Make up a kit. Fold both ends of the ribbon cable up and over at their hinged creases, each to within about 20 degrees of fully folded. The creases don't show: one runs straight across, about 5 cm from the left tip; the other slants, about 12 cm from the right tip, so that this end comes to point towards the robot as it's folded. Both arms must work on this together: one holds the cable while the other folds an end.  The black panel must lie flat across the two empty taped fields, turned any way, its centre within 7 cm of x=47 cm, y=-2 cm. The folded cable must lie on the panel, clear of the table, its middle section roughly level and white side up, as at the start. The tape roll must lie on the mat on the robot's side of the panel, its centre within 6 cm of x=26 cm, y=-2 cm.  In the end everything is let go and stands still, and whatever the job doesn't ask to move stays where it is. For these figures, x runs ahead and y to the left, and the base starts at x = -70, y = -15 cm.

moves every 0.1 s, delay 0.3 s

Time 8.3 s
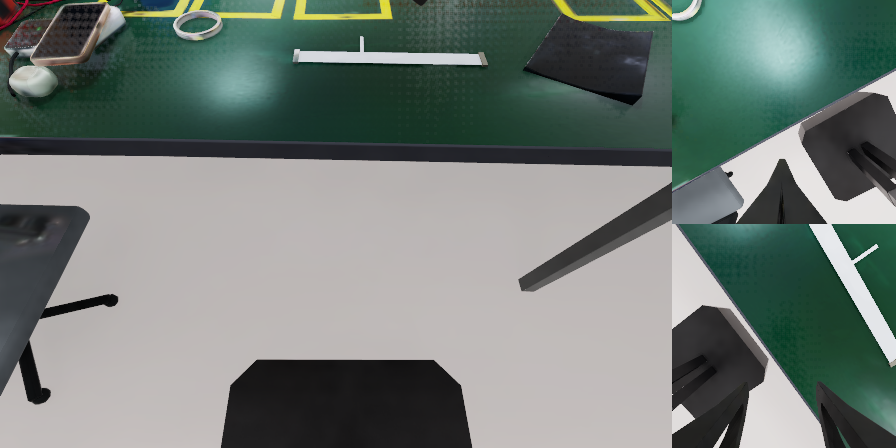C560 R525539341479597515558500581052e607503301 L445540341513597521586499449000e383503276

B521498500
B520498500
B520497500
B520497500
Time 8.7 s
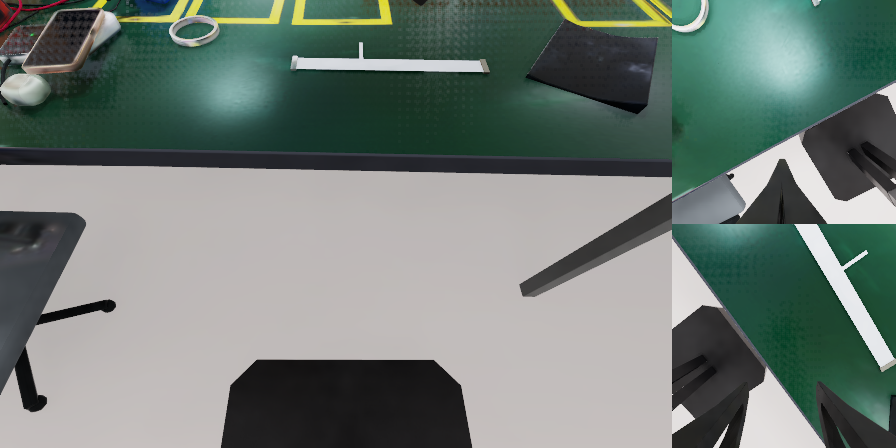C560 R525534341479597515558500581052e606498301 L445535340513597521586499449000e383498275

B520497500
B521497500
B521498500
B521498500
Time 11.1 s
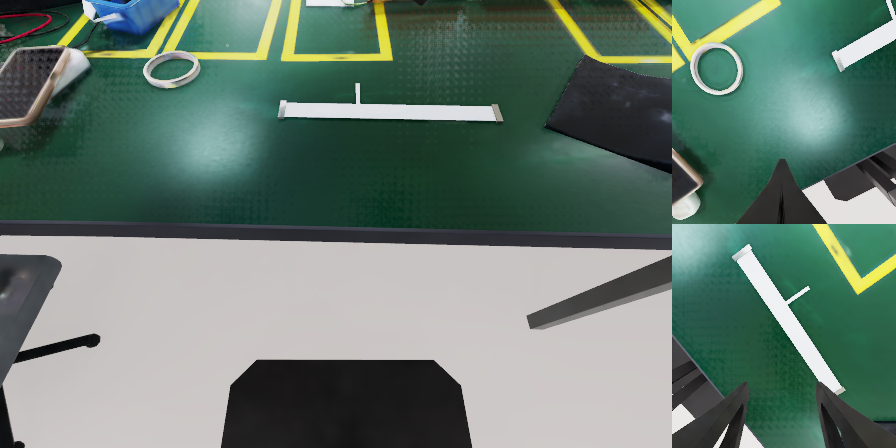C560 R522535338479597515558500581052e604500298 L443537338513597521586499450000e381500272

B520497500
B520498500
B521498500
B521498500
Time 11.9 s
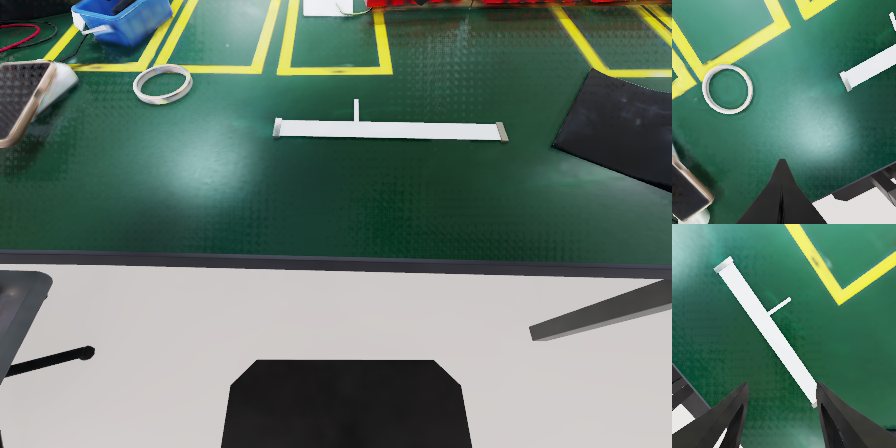C560 R525533341479597515558500581052e607497301 L446534340513597521586499449000e384497275

B521497500
B515498500
B510498500
B506499500
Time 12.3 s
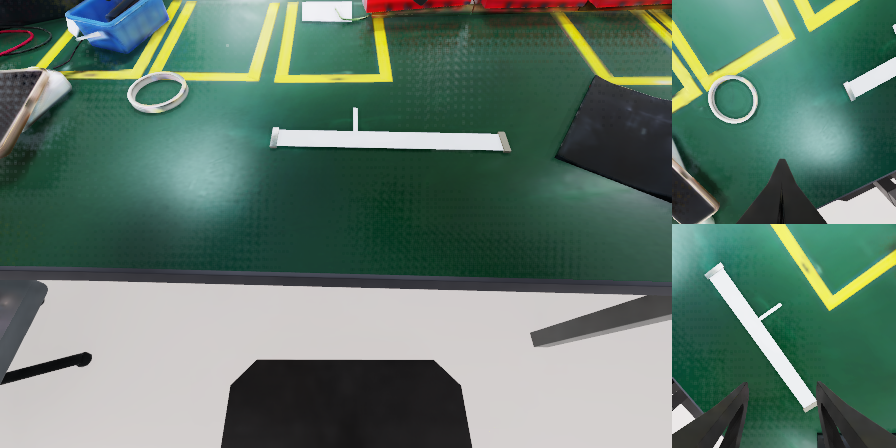C561 R524536338479597515559500581052e605501297 L444538338513597521586499449000e382501273

hold
hold
hold
hold
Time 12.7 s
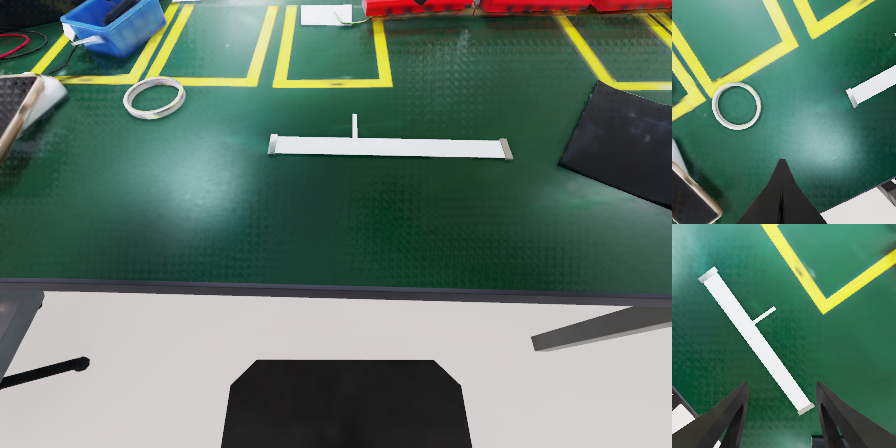C560 R523535338479597514557500582052e605500300 L443537337513597521587499451000e382500270

R497504499501499502500 L503504498503501498500
R494508498501497504500 L507508496505502496500
R492518494501493506500e505502497 L511516490507504494500
R489527491501490508500e508505496 L517524487510505491500e489507485
R494533488501491506500 L518526483511506490500e488509482
R493529490502491508500 L516529480509506492500
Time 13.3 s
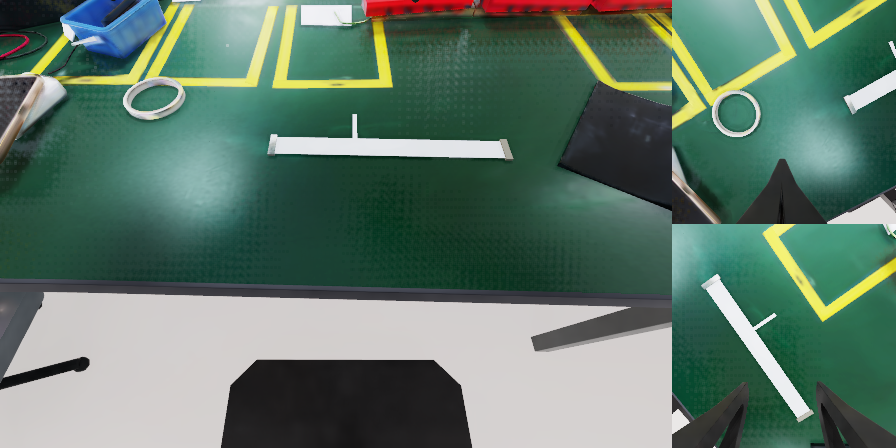C560 R518536339470594517552501585052e606501300 L445538337519593530586499449000e380501267

R491533488501490508500 L519528482511507491500
R490531489501490509500 L520529481511507491500
R490529490502490509500e506524499 L519526480510506491500
R491529491502491509500 L519526481510507491500
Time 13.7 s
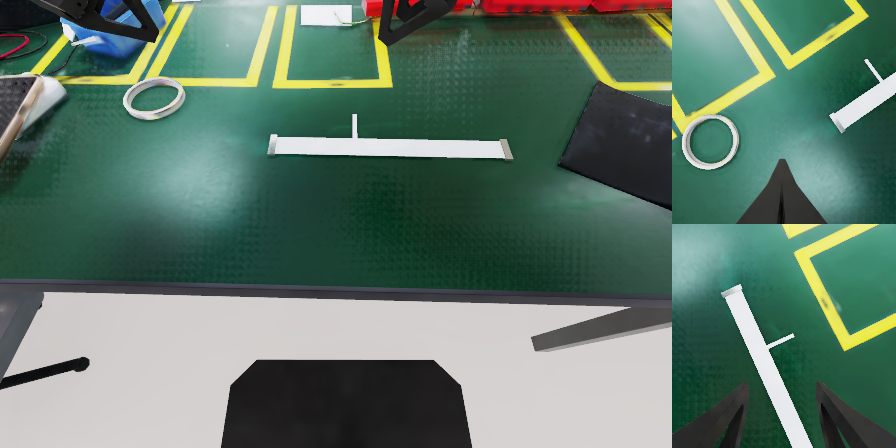C560 R514545336459590515540503591052e607504299 L452546333533583544583497444000e377505261

R492530491502491508500 L520529481510507491500
R492534490500491508500 L518532480509506491500
R492533491500492508500 L518531479508507491500
R494530496501494507500 L516528481507506491500
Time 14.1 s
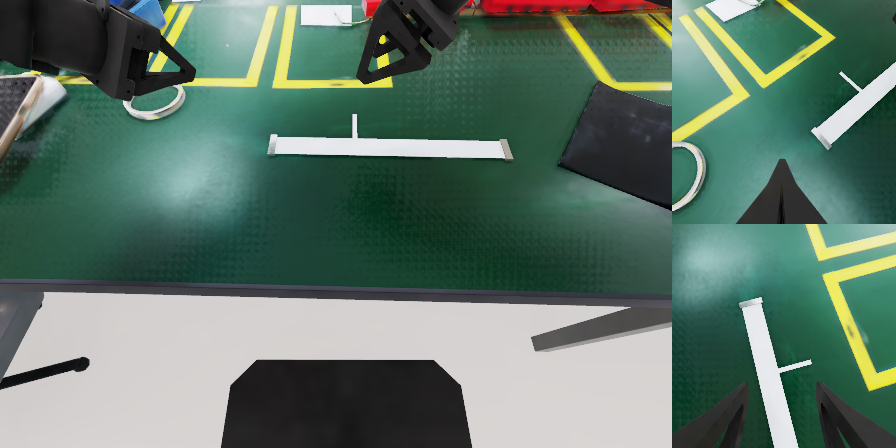C560 R507555332442581512523502597052e608514300 L460556329550564558577498436000e374513257

R498523498500496504500 L510521487504503495500
R498520498499497503500 L508518489502503496500
R497518499501497504500 L510513491505503495500e501515500
R497519497500497503500 L508516491503502496500e501516501
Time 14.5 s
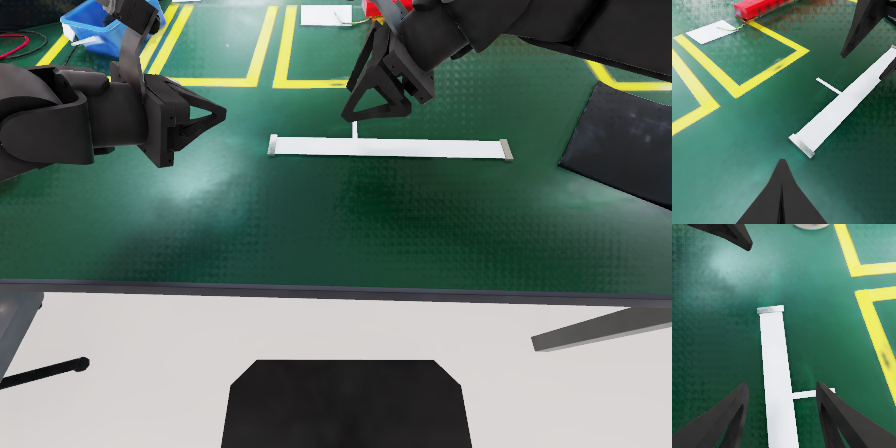C560 R503563329433574506511502599052e608522300 L466564324561550562572499431000e373518256

R497517496499497502500 L509511492502502496500
R497514498500498502500 L508505497503503497500
R499513499e499513499 L507504497501502498500
R499513498499499500500 L506507497501501498500
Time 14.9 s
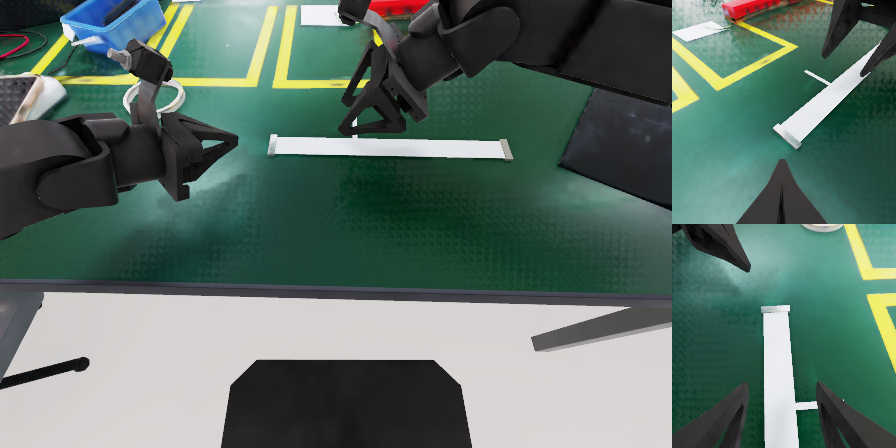C560 R502567328429570504506500600052e608526299 L468570321565543563570499429000e373523256

R497511498500498502500 L508507497503502497500
R496509499500498502500 L509511496501502498500
R498510498499499502500 L509511496500502498500
R499509500 L508507497
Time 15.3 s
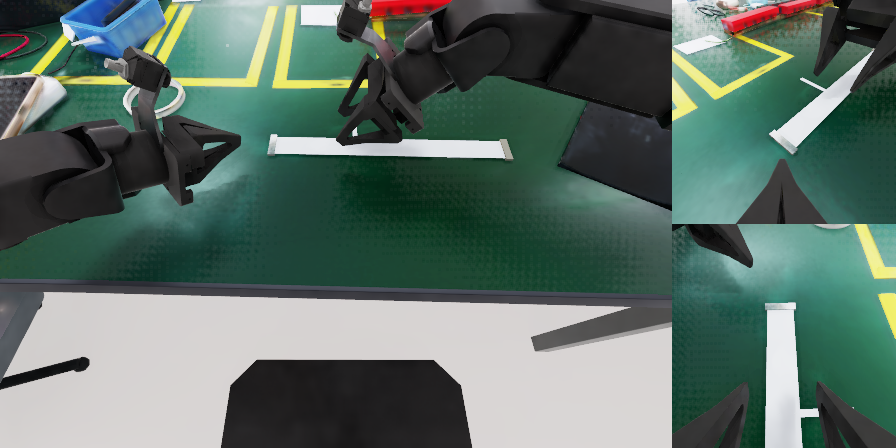C560 R500570327427568502502500600052e607529299 L469570320568536564569501427000e373524256

R501507500 L506506498
R501505500 L505504499
R500504500 L506504499
R500505499 L506504499
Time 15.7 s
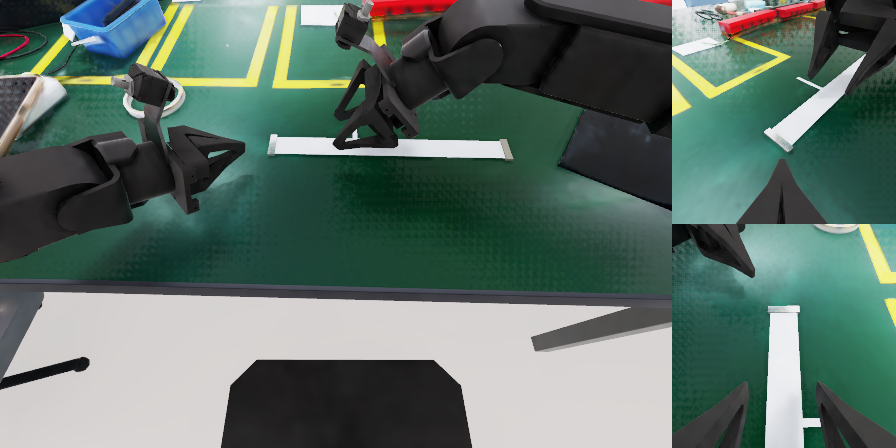C560 R500572327426567501501500600052e607530300 L470571319568535564568500427000e374526256

R500505500 L506504499
R500504499 L505502498
L502501499
hold
hold
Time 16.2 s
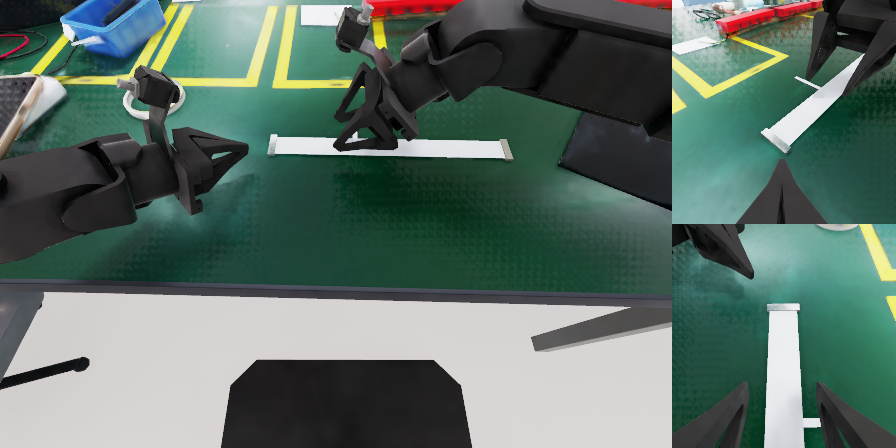C560 R500573327426567501501501600052e607531299 L471572319569535563568500426000e374526257

R500503500
R499506501
R499506501
R499507500
R500508500
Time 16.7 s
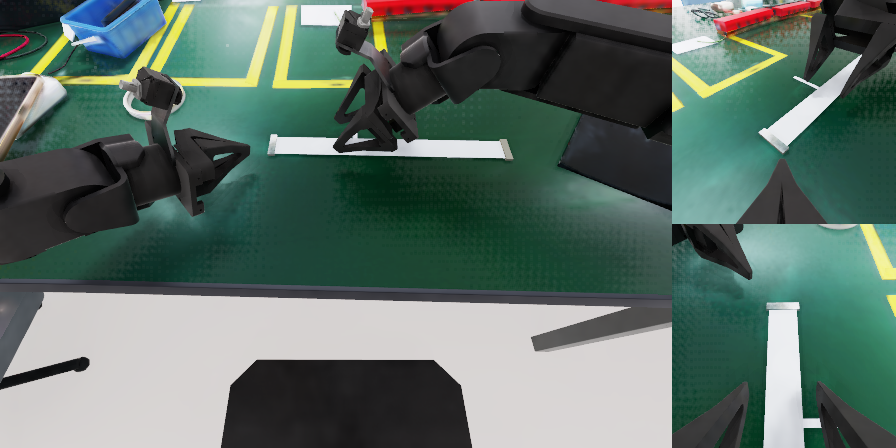C560 R500573327426567501501500600052e607532299 L472572319569535563567500426000e374527257

R500508500
R501507500
R501506499
R501507499
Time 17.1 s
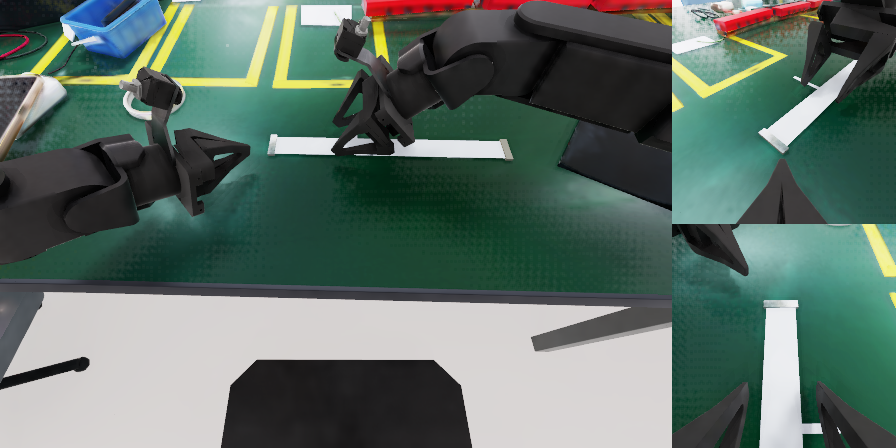C560 R499576328425566501502500600052e606533300 L472572319569535563567500426000e374527257

R501508499
R501508499
R501508498
R501508498
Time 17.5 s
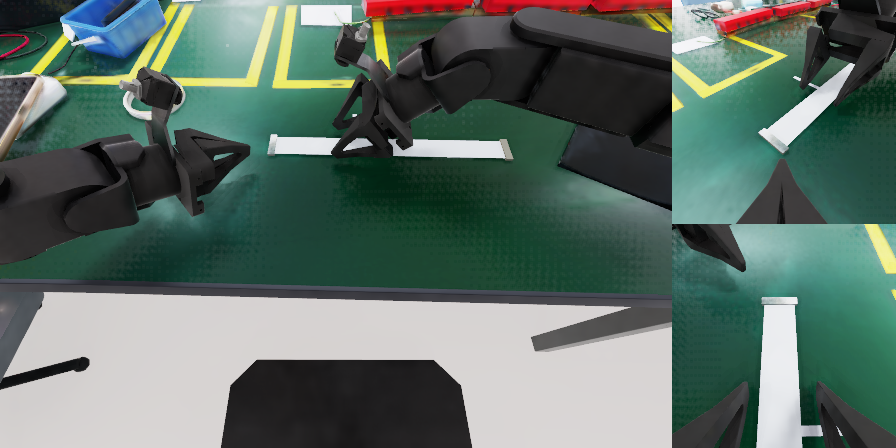C560 R499577328425566502502500600052e606534299 L472572319569535563567500426000e374527257

R501508499
R501510498
R500500500500500500500
hold
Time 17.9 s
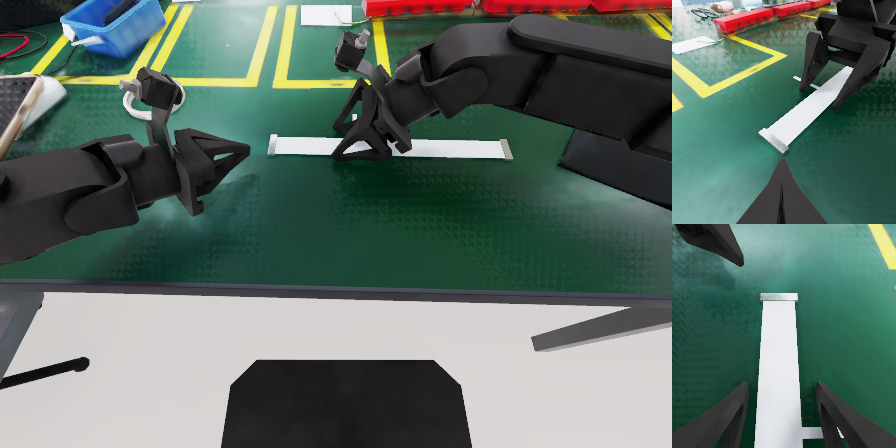C560 R499578328425566502502499600052e606535299 L472572319569535563567500426000e374527257

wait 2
R500501500500500500495
R500501500500500500495
R500501500500500500492
R500501500500500500492
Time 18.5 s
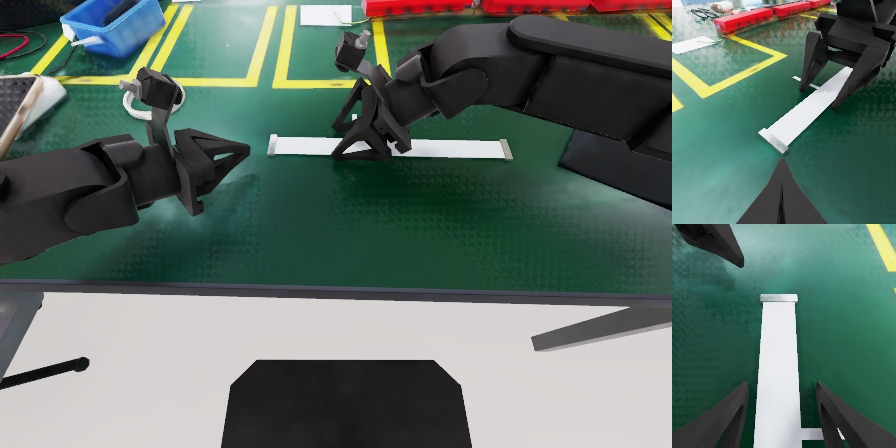C560 R499578328424565502501499600050e606535299 L472572319569535563567500426000e374527257

R500501500500500500492
R500501500500500500492
R500501500500500500492
R501501500500500500492
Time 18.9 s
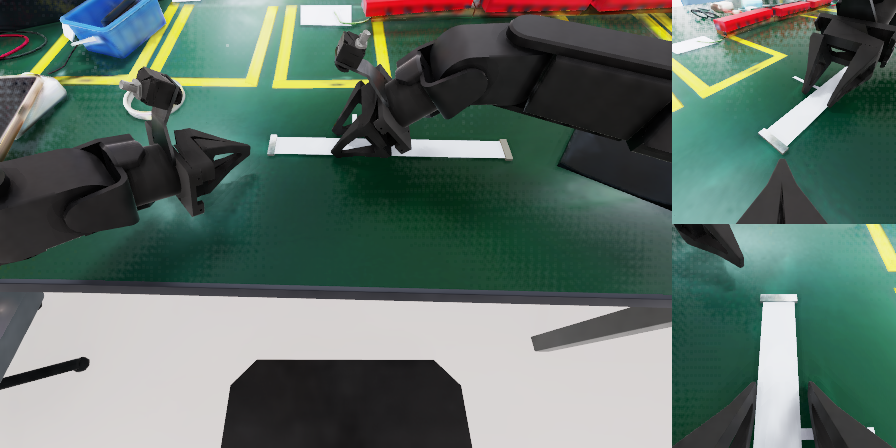C560 R499578328424565502501499600037e606535299 L472572319569535563567500426000e374527257

R501501500500500500493
R501501500500500499495
R501501500500500499495
R500500500500500500506
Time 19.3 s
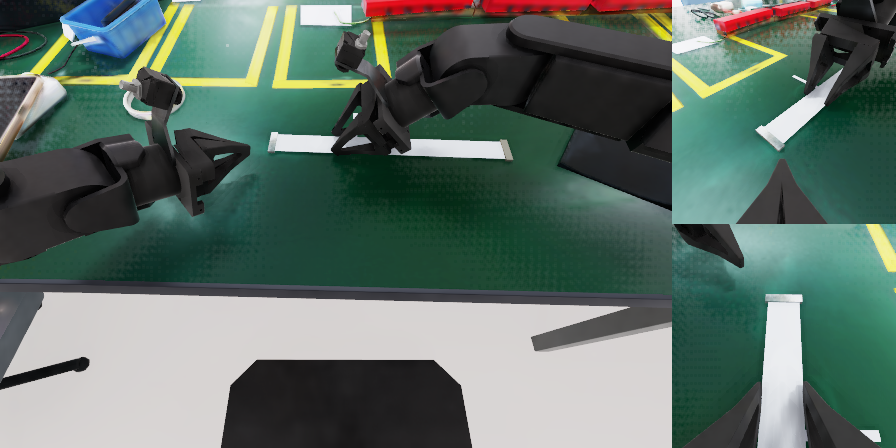C560 R499578328424565502501499600031e606535299 L472572319569535563567500426000e374527257

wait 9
R500495500 L500500501
R500490500 L499501502
R500478499 L499502504500501500500
R500468499 L499503506
R498460500 L504502513
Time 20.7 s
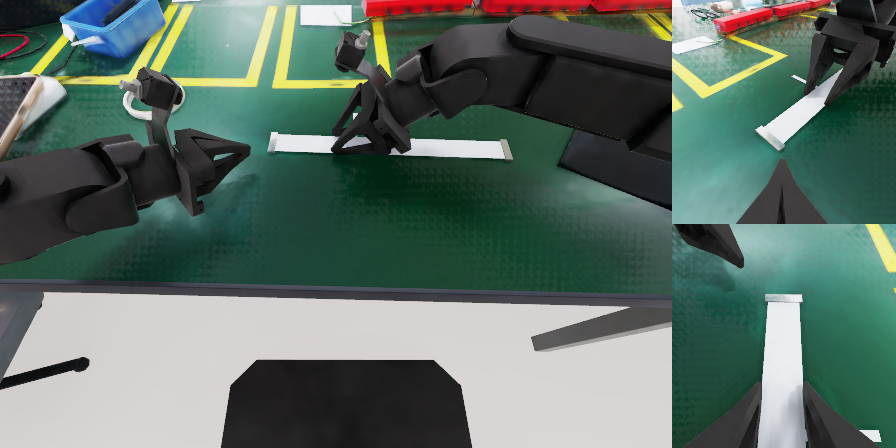C560 R499578328424565502501499600031e606534299 L472572319569535563567500426000e374527258

R498458499502499502500 L511500516
R498466499502499502500 L517495519
R499474499503499503500 L517492520
R500481499502499502500 L512481517
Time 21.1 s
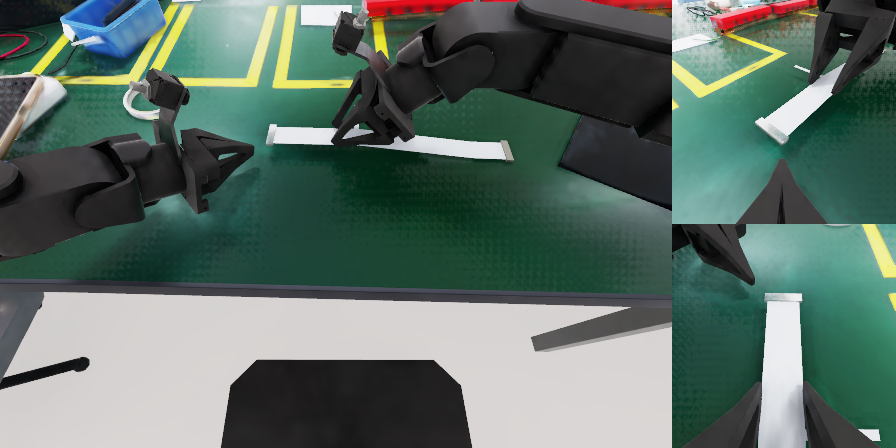C560 R499571328426567500502502600031e606531300 L474575321570536561566499425000e376528261

R500484499 L506473512
R500485500e503499498 L500471509503500500500
R500488499e503501498 L501471505502500501500
R499492500501500503500 L502478503501500501500
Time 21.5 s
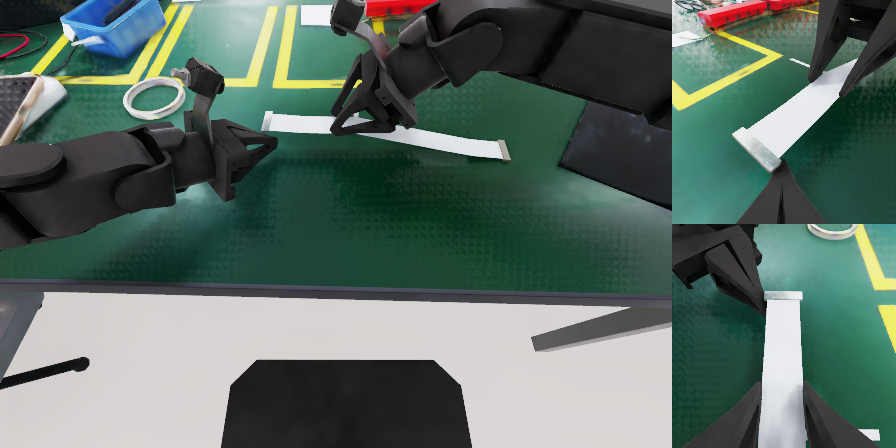C560 R499569328426567501502500600031e606529300 L479573326570538561566498425000e379530267

R499501498 L504481502501500500500
R500506498 L506488502500500501500
R500507498 L510489502500501501500
R500508499 L513493501
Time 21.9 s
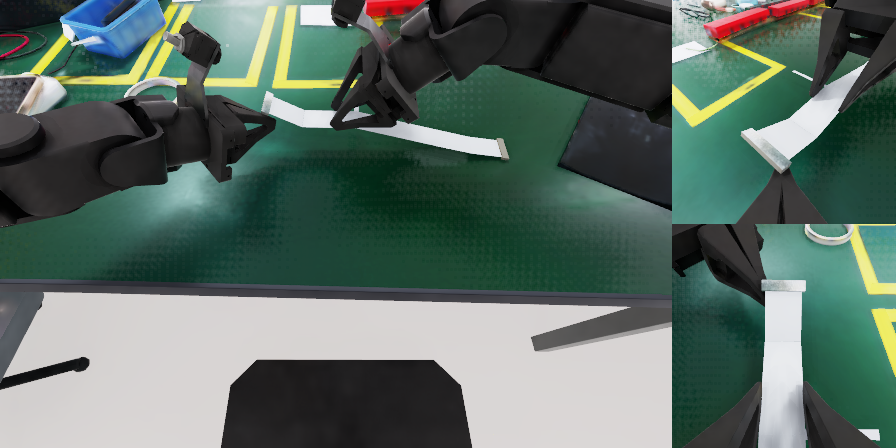C560 R499568328426567501501499600031e606530300 L480568327569540560566499425000e379528268

R500511500 L514496502500500501500e508508511
R501512500 L516501500e510510512
R501511501 L518500500500501500500
R500507501 L516506498498501502500
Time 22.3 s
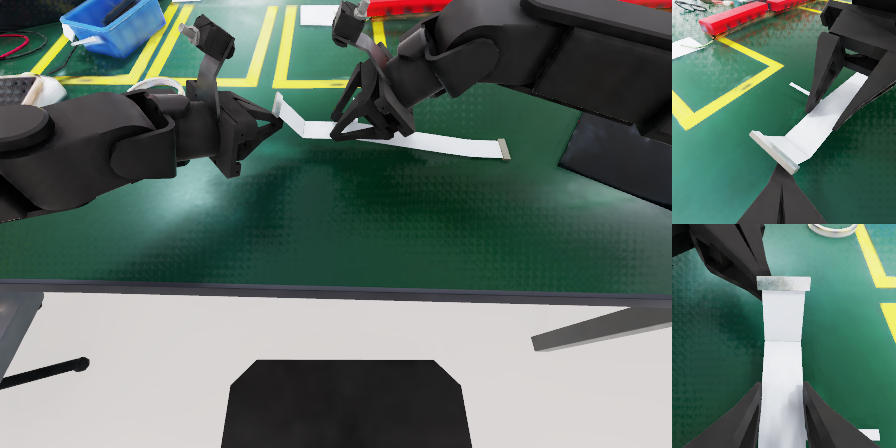C560 R499573328425566502501499600031e606533300 L483568327567544560567500425000e382529271

R500505500 L516507499
R499501500500500501514 L514506499498501502500
R499500500500500501514 L511507498497501503500
R499499499500500501509 L506503501498502502500
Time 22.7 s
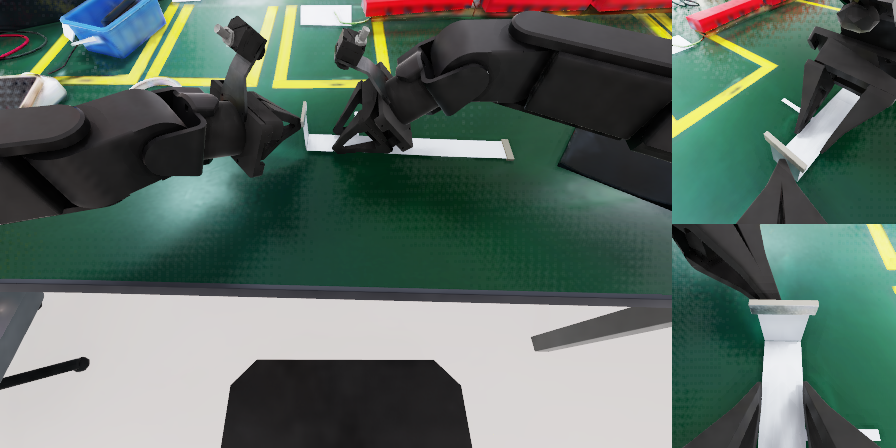C560 R499578328425566502502499600031e606535299 L489570328567545559566500425000e386532276

R499499497 L503500502498502502500
R503495496 L499500504498501503500
R508491496 L501498504499502503500
R519483497 L503499504
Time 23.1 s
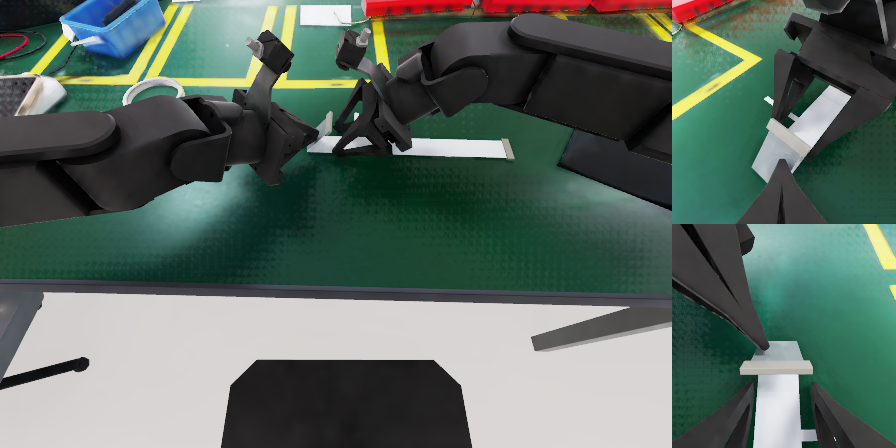C560 R499578329425566503502499600044e606535299 L493574326567551555564499423000e389533280

R530475497 L505501504500500501500
R528473501 L505502503
R525466502503500502500 L504503503
R525463501503499503500e521486484 L503505503
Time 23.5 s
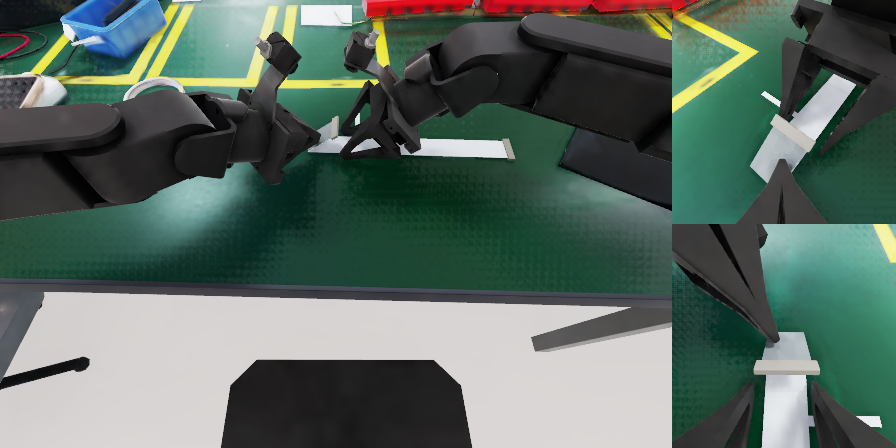C560 R504578327426567500501501600044e609535297 L494574326567553552562499422000e390533281

R531463502503500502500e524485481 L504507503
R521471503502501502500 L503504503
R521473500503501503495 L501505502
R525469497503501505495 L500504502e500506499
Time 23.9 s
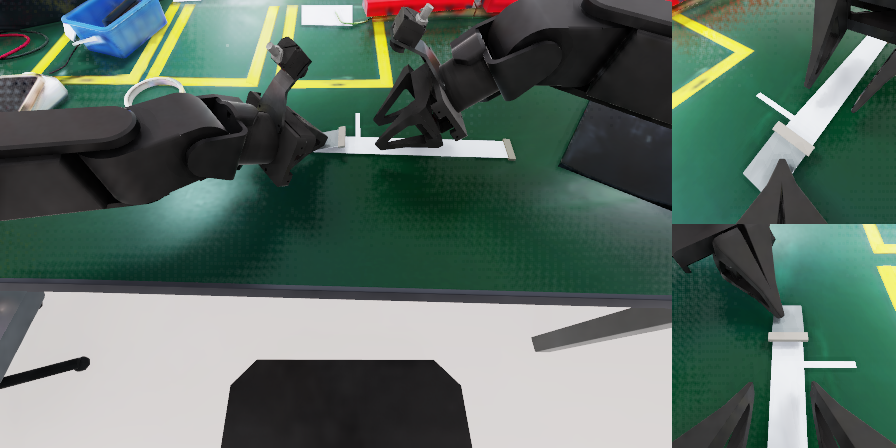C560 R515571327426567500501502600044e617530292 L496575327567553552562500421000e392534283

R531469499503503505492 L500505502
R533475498505507508492 L500499502499500500500
R531481493506509512492 L501494502499501501500
R524490491504506508492 L501493503
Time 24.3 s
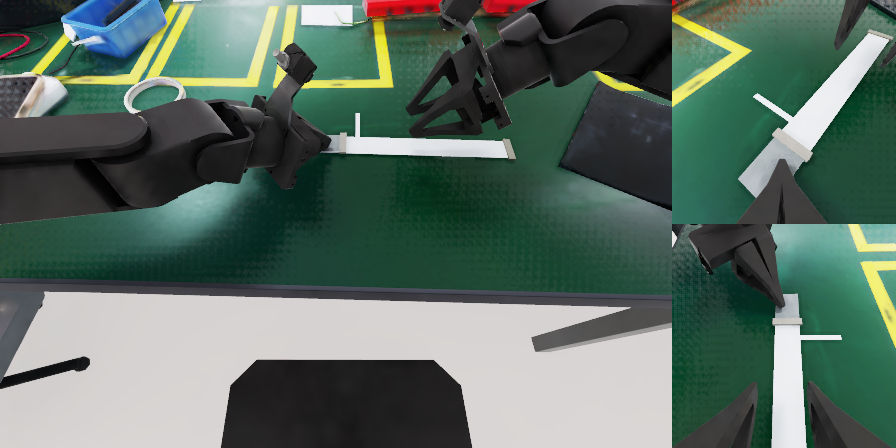C560 R527565327424565502504502600036e626528283 L497577327567553553562500421000e393535284

R525497489501507508492 L506493502499506503540
R525492490504508513492 L513493501498511505540
R524495490503506508492e517503466 L509493505500506503540
R527496492503508508492e516500464 L509495508500508504519
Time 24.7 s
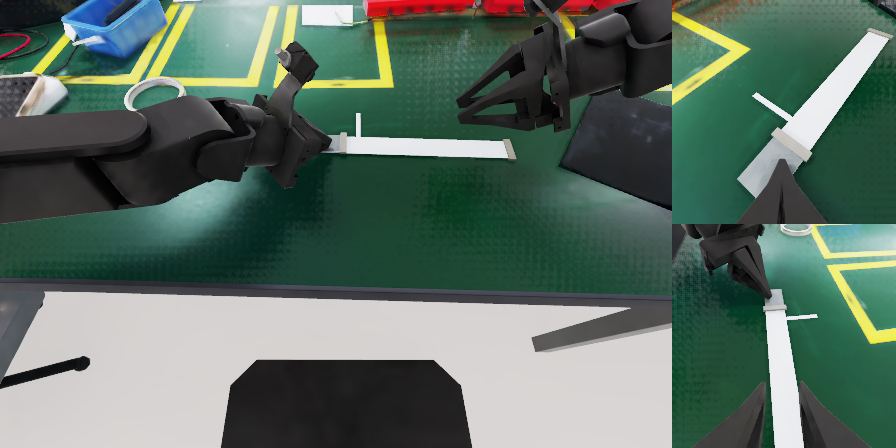C560 R538561326416552514515498599021e636527270 L499576326568556548558500418009e394535285

R525489491505510514494 L514498505498513507506
R523495489502507507495 L511495511500507504500
R527497491503507506495 L511496510500508504500e512493511
R523490493505508512500 L512499504499512506500
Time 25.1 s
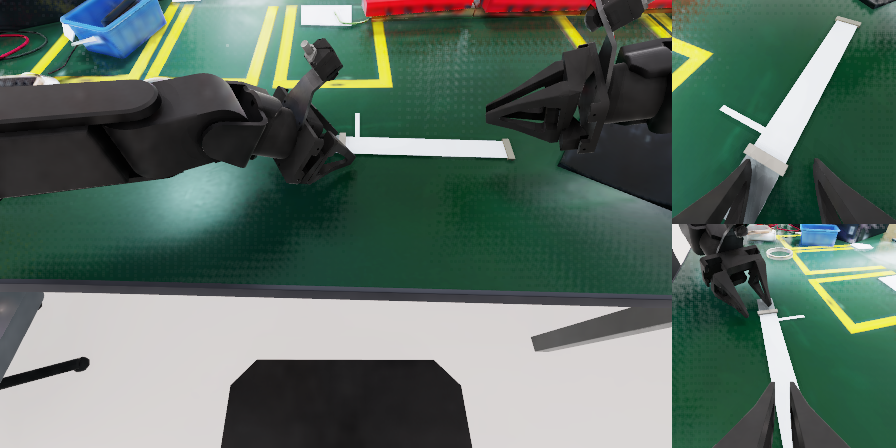C560 R546561324411539525526498597009e641528260 L504576324571561536545500411048e396532288

R522498490501507507500 L512495508500508504500
R517502493502505504500 L511495509500508505500
R509501496504503505500 L511497507499511506500
R508506495501503504500 L512496509500509504500
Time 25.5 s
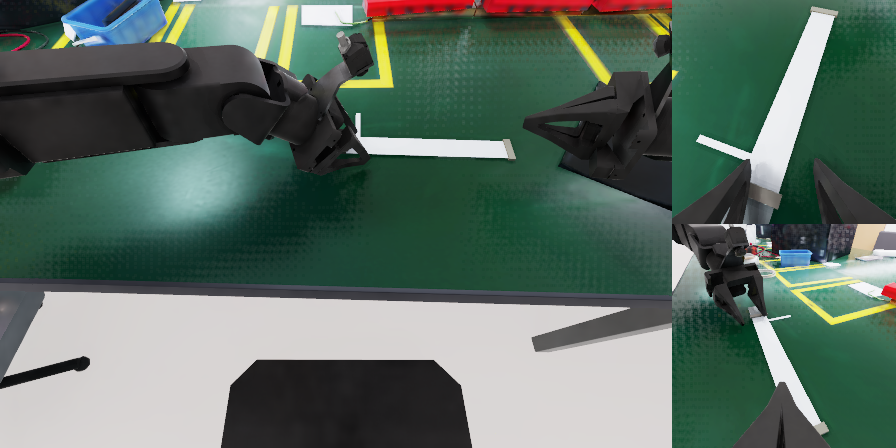C560 R559563321412528538539501592000e646525248 L510576325571567523529502404049e403528294

R506503498 L509496509499507504500
R504501499 L507498508499506505500
R501500500 L508495509501505504500
R501500501 L507495506500505503500
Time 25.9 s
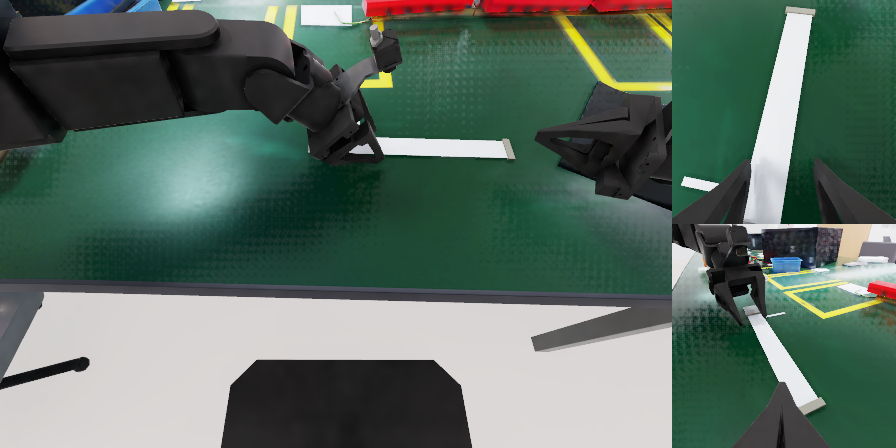C560 R561565319411521541542501591000e646524245 L514577325569571511515501401049e408525298

R502500501 L504496506500504502500
R502498502 L505496507500504502500
R502496502 L506496506500505503500
R501495502 L505495507500503502500e509497505
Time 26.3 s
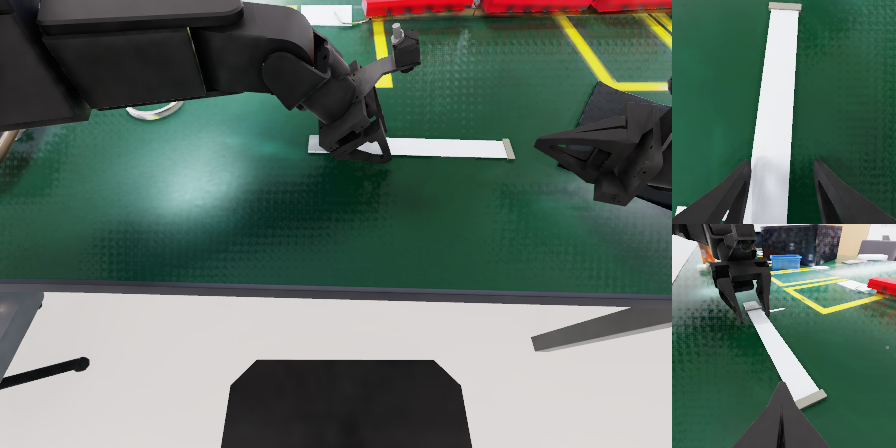C560 R562567319411521541542501591000e647524244 L518577325566575503505500400049e414523302

R501495502 L502494507e503499502
R501495502 L500494506
R501495502 L500492505
R501496501 L500492504
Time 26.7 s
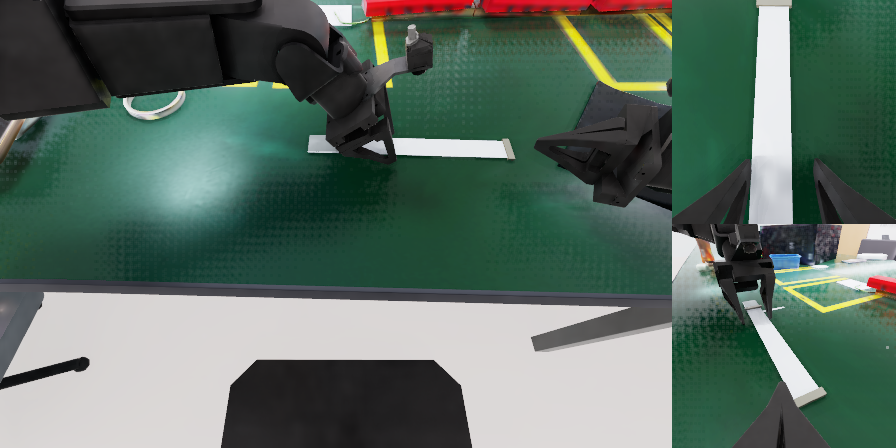C560 R562568319412522541543501590000e647524244 L519577326563578498498499400049e417522304

R500497501 L500492504
R500497501 L500495503
R500497501 L499497502
R500498501 L499498502
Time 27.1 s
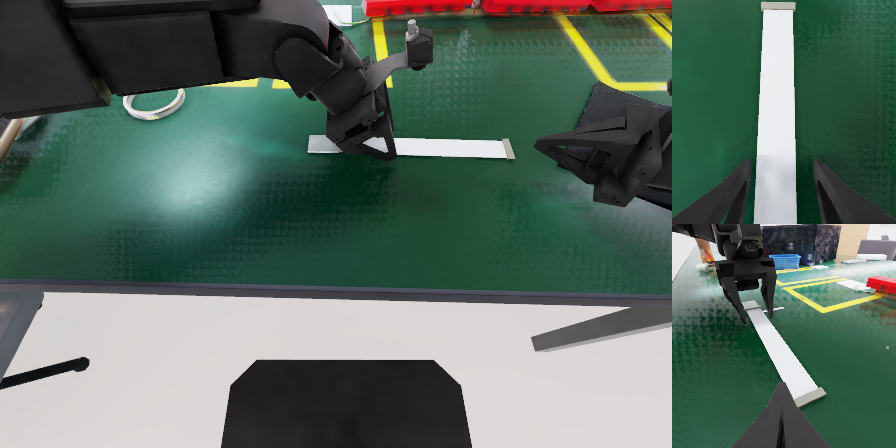C560 R562567319412521541543501590000e647524244 L520577326564577499499499400049e417522304

L499499501
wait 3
L501502501
L502505502
L502506503
L504506503
L507508502
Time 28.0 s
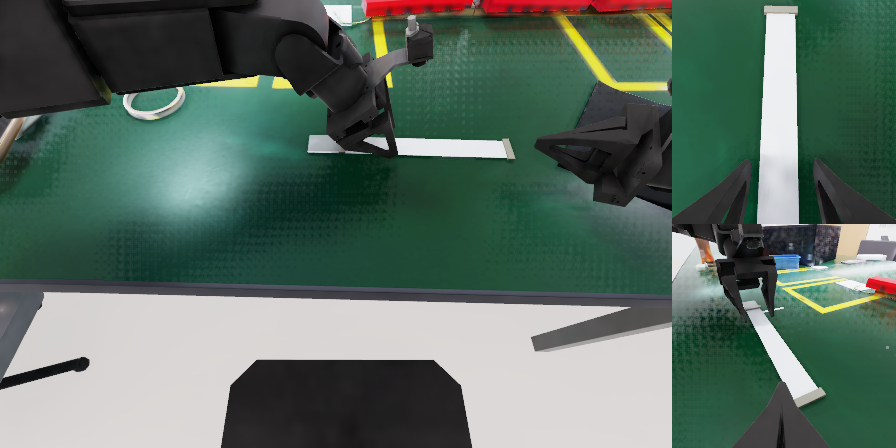C560 R562567319412521542543500590000e647524244 L520576327564577499499499400049e417522304

L506509499
L504510497
L502510497
L502510497
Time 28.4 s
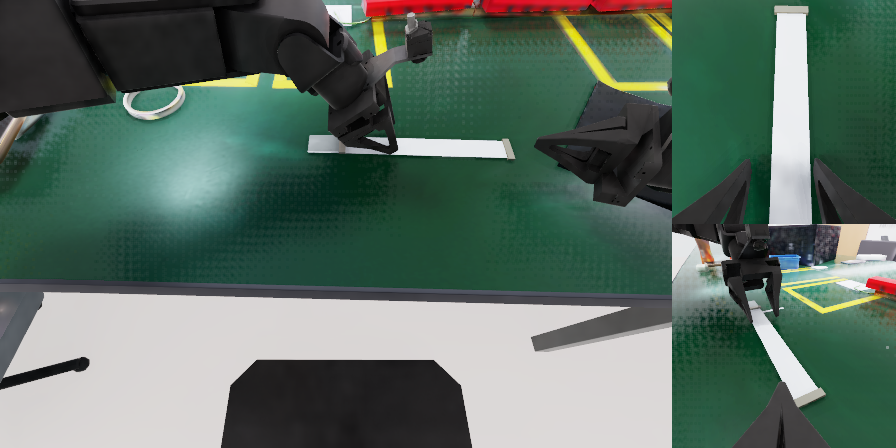C560 R562567319412521542543500590000e647524244 L520577329564577500500500400049e418522304

L502511497
L502511497
L502512496
L500500500500500500500
